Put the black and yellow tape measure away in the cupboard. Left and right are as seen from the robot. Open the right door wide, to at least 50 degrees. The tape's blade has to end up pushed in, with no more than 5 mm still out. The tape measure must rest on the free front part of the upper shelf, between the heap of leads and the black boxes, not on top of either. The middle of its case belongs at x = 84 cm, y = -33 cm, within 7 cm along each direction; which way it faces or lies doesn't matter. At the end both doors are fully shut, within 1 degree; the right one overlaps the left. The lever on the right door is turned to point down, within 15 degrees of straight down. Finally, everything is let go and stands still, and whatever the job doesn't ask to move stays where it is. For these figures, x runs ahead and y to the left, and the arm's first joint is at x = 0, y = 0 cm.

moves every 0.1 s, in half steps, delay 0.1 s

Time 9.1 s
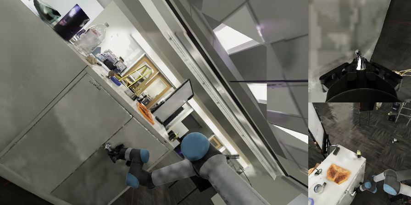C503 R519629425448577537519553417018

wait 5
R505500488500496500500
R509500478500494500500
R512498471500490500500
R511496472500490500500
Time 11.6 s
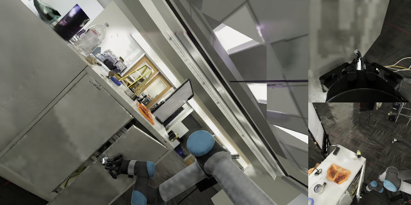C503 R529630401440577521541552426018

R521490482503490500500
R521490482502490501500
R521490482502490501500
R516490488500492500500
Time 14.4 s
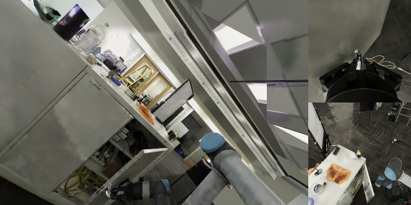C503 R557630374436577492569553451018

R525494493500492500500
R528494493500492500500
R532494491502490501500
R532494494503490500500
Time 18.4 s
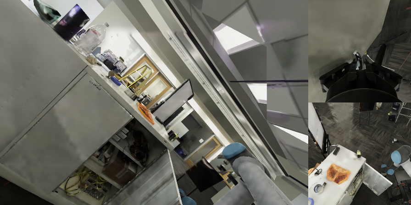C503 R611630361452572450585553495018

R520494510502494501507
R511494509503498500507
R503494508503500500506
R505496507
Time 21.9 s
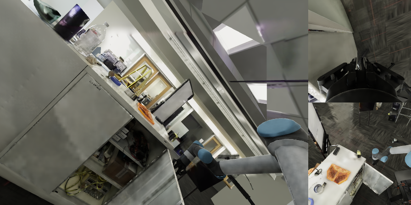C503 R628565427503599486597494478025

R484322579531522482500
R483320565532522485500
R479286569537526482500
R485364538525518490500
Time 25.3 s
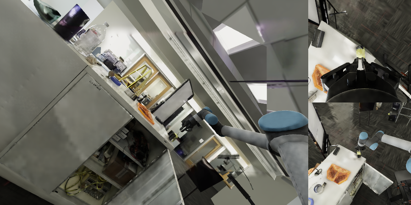C503 R601507475499599517570513429012

R516508522501498498488
R514514520501498498488
R517518523501498498489
R517516523
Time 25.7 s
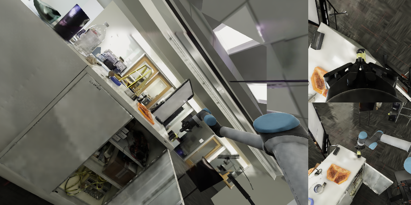C503 R603509478499599517570513430001

R516514522
R514512518
R512512516
R514510515
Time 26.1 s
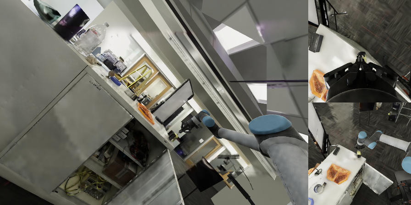C503 R606512482499599517570513430001

R509506511
R508506507
R503510503
R503514503
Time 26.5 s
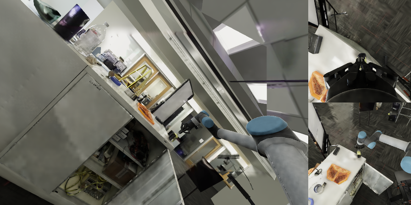C503 R607514483499598517570513430001

R502514501
R502512501
R503512500
R503512500
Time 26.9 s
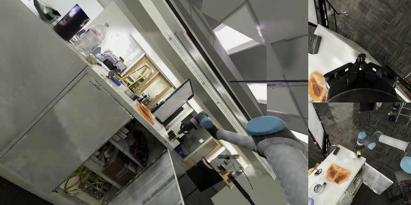C503 R607516483499598517570513430001

R503510500
R502510501
R502510501
R503510500
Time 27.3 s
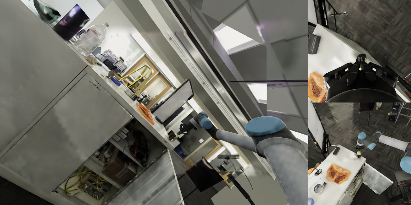C503 R607517483499598517570513430001

R503508500
R503508500
R502506501
R502506501
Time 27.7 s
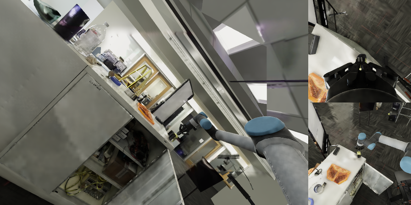C503 R607518483499598517570513430001

R503506500
R503506500
R503508500
R502506501
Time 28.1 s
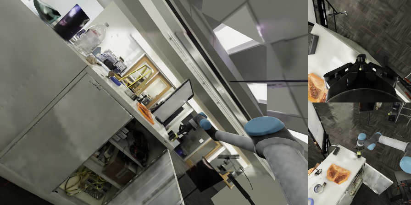C503 R607519483499598517570513430001

R502506501
R502504501
hold
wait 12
R498492496502498494518
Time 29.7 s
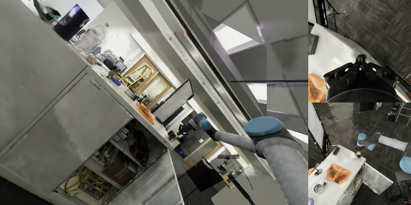C503 R607520484499598518570513430001

R495482493506500490518
R494474492508500488517
R492478491512502484523
R491482489514500478518
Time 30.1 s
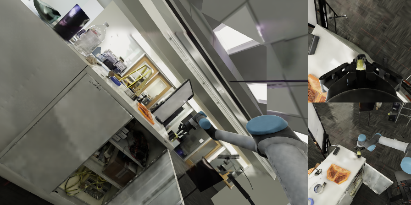C503 R607518482505598521571511430019

R488484489517502475517
R491484495512500484505
R491484495512502486518
R492484493512500486518
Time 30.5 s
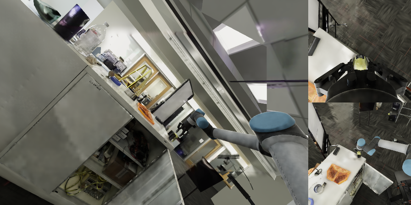C503 R606518481518594528572507431038

R491484492513502482516
R492484493512500484505
R493484496509502489500
R492486493508500491518
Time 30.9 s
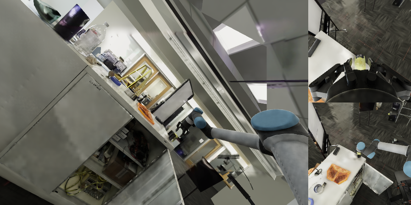C503 R605517480527590534572505430055

R493484496508500491518
R491484495511500488516
R493484496509500489500
R494486495508500491500
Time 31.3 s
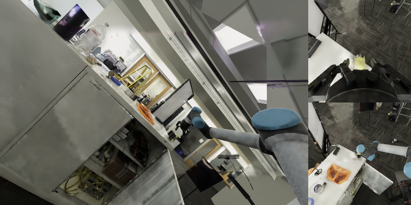C503 R604517479533587538572503430073

R494484495507500492500
R493484496508500491500
R493484496507500492500
R494486498507500492512
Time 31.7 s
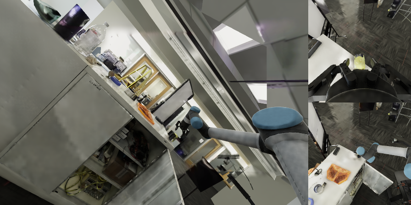C503 R604516478538583541572502430073

R494490495507502492512
R493488496508502491511
R494492495506500490500
R494494495505500491500
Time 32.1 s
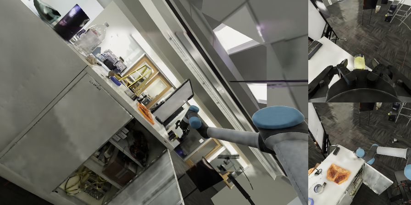C503 R603515478542580544571501429085

R494496495504500493500
R494498498
R496500499
hold
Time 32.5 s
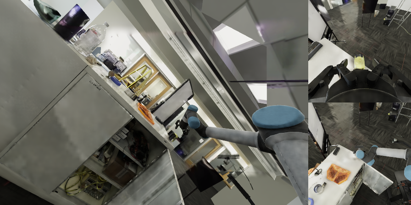C503 R603514477545577545571500429085

R496498499
R496498499
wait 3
R500510500
R502522501500498500500
R503532500500496500500
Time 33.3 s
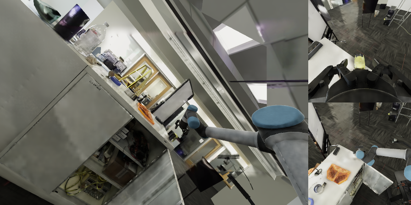C503 R602515477545577545571500430085

R503534500
R504528501
R506528502
R506530502500498500500
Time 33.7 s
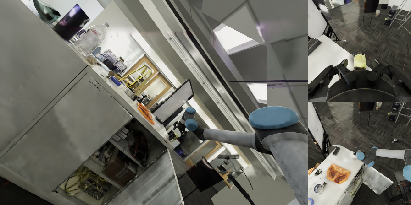C503 R602520477544577546572500431085

R506536502
R506536502
R507534504
R509534502
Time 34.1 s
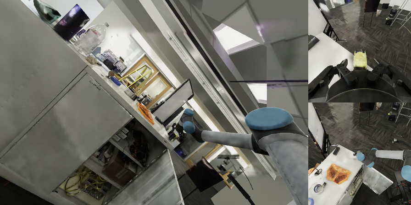C503 R602527478544577547573500432085

R509536502
R506524502
R506516502
R504510501
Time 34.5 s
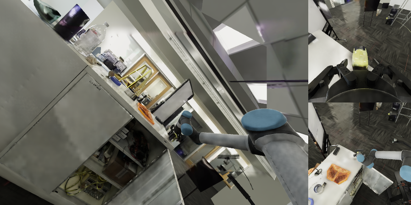C503 R603531478544577547573500432085

R504508501
R504506501
R504504501
R504504501
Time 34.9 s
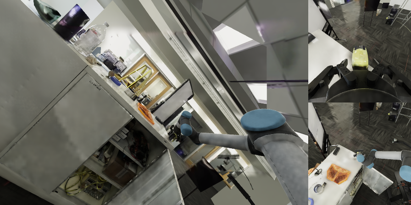C503 R603532478544577547573500432085

R504502501500500500460
R502500501500500500460
R502500501500500500460
R500500500500500500460
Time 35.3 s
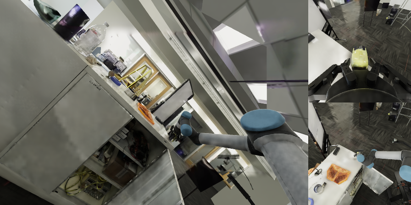C503 R603532478544577547573500432061

R500500500500500500460
R500500500500500500460
R500500500500500500460
R500500500500500500460
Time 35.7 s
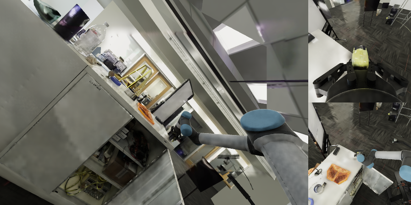C503 R603532478544577547573500432041

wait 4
R500488500
R500476500
R500464500
R500458503
R500462503
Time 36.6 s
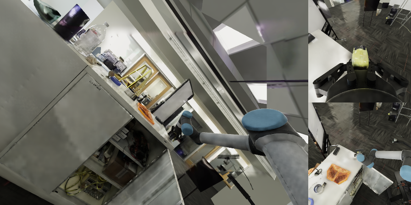C503 R603530477544577546573499432041

R499460504
R499454504
R499448504
R499450504
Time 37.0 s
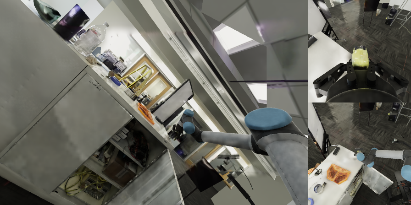C503 R603526477544577546573499432041

R499462504
R499472504
R499478504
R499478504
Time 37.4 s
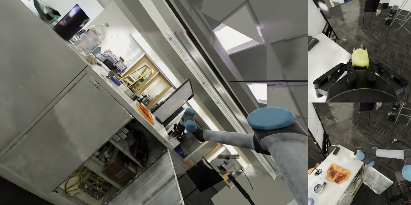C503 R603523477544577546573499432041

R500486503
R499492502
R500496500
hold
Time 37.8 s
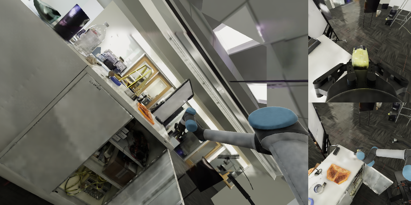C503 R603521478544577547573500432041

hold
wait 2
R485504487501498496490
R443514450502490486490
R388524394502480470490
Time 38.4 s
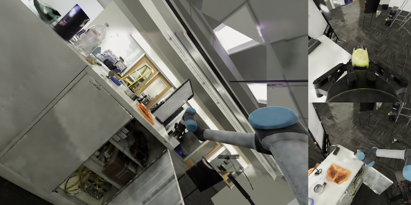C503 R602521476545576547573499432041

R349528335503472457490
R338522288508468448490
R348510257512464447490
R373498247514466448490
